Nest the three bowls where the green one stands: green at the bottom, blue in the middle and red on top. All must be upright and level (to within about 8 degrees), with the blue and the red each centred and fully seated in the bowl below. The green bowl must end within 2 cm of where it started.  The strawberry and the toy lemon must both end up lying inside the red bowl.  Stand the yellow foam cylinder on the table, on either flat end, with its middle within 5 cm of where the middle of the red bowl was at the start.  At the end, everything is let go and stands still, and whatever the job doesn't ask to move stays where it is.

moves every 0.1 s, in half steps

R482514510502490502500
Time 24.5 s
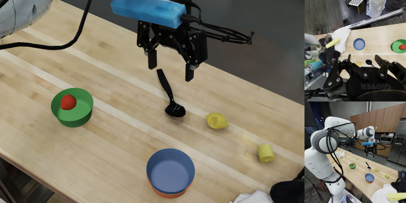C552 R509645375502593464421523557088e432576308

R467528520503482505500
R434554537509464507494
R408574552513450510494
R383588558517440510492
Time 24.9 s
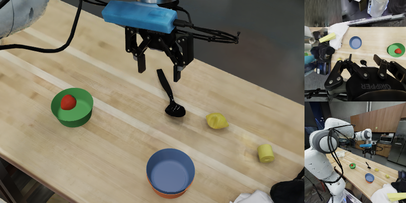C552 R502654382504594467412519543082e430576307

R369594558518434513500
R363596555518430513493
R365598554520428513500
R367598554520428513493
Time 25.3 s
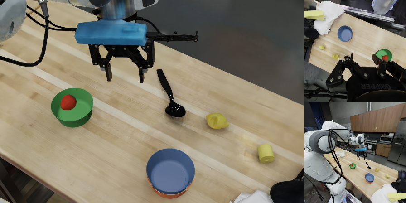C552 R483669393507597476401510512074e427576304

R369598554520430515500
R369596554520430515492
R371596557520430515500
R371594559520428515493
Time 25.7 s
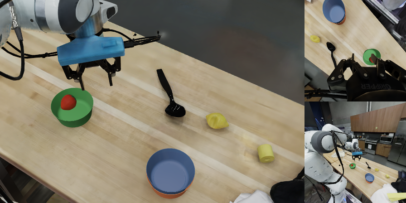C552 R463684402507599487403504477066e426576303

R372596563518428515500
R382592562516434514493
R393588560514440514500
R418570549510452512500
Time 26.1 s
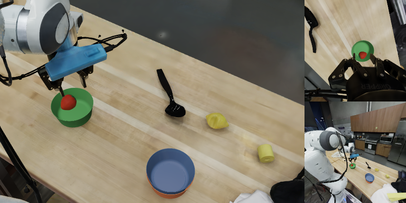C552 R445698410503600496415501447059e427576308

R440552538509464509500
R466528526507478505500
R481512518505486505500
R488502510504492503500
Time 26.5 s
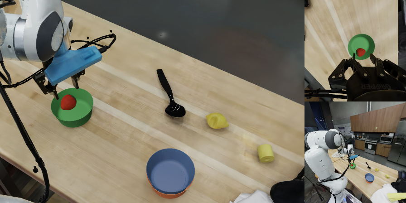C552 R441703413501600498421500438059e428577313

R491498507504496503500
R491496507
R491496507
R493498505
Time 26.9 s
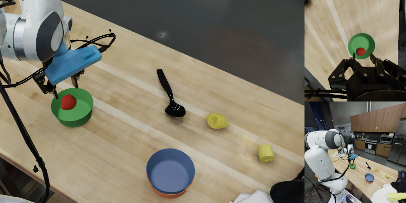C552 R440703414501600499422500437059e428577313

R494498503
hold
hold
hold
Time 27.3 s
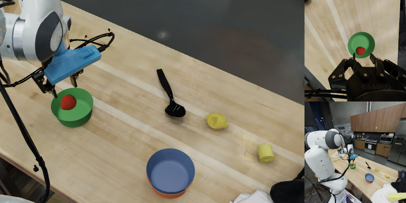C552 R439703415500600500422500437059e427577314

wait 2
R500520498
R502540498
R502558500
R502564500
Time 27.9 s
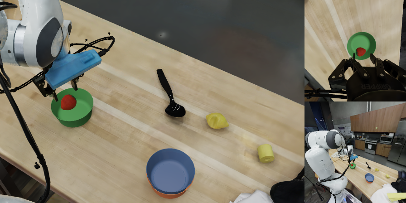C552 R439707414500600501422501437059e428577315

R502562502
R501548504
R501538504
R503530505
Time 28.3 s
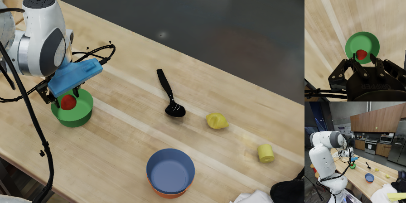C552 R439714414500600500422500437059e429578320

R503528505
R504524503
R502524502
R502524502
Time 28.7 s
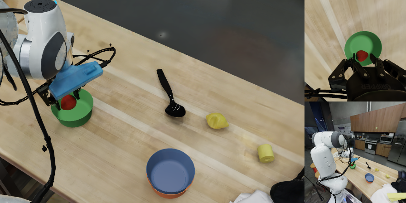C552 R439716414500600500422500437059e429578322

R504522503
R504520503
R504516503
R504512503
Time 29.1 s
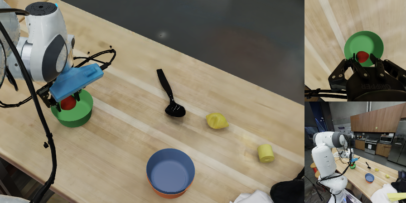C552 R439718414500600500422500437059e429579324

R504510503
R504508503
R504506503
R504504503
